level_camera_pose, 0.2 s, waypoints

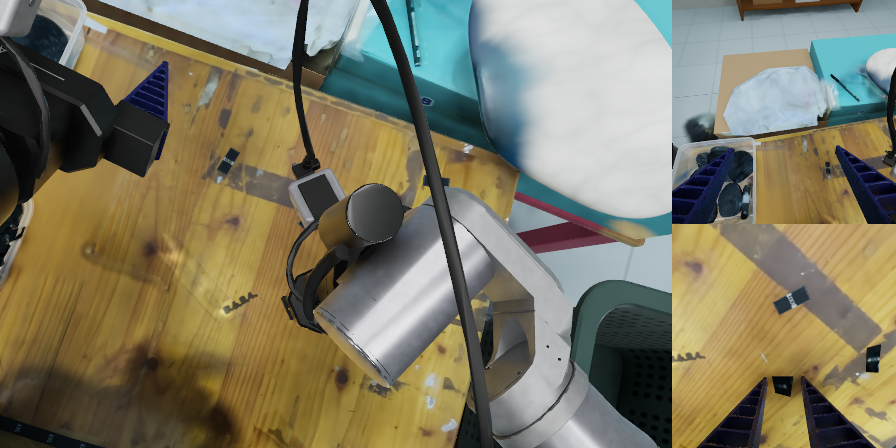R 136 692 17, -3 100 7, 91 0 42, 36. L -79 467 181, 35 60 72, 90 -1 -43, 103. Camera 704, 19 97 12, 98 -19 0
R534673254497600507591500542036 L480617295535560572590499457103

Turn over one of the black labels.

R534673255497600506591500541017
